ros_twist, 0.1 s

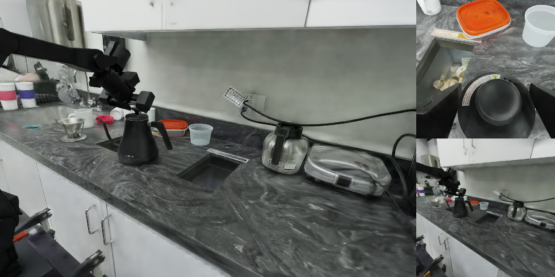R 457 99 187, 73 17 -66, 22 -98 -1, 66. Camera -42 -482 357, 82 46 -34, 51 -86 7

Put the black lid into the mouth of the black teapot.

twist: {linear: {x: -0.003, y: 0.000, z: 0.005}, angular: {x: 0.00, y: 0.00, z: 0.00}}
gripper: {position: 0.066}
